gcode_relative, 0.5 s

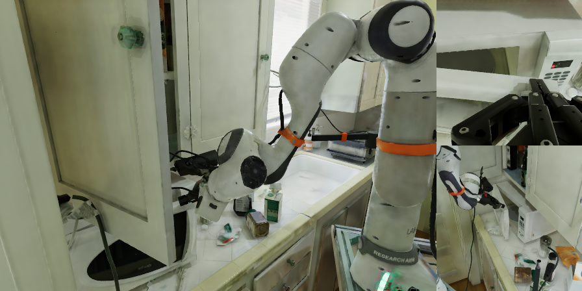R 570 33 277, 70 -44 -56, -53 -85 1, 0. Camera 251 682 684, 30 -91 -30, -95 -31 0

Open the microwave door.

G91 G1 X-32.4 Y36.1 Z3.6 A0.0 B0.4 C-2.4 S0.0
